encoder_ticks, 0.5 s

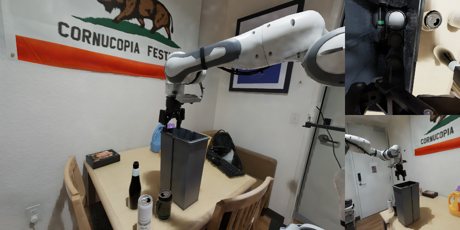R joints 18 11 -22 -94 2 105 -1, 621 -23 378, 1 -1 -100, 6 100 -1, 87. Camera 194 502 569, 62 -76 -17, -76 -64 7
2258,2176,1798,981,2073,3244,2034,87

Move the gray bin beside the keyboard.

2249,2170,1790,960,2080,3250,2060,87
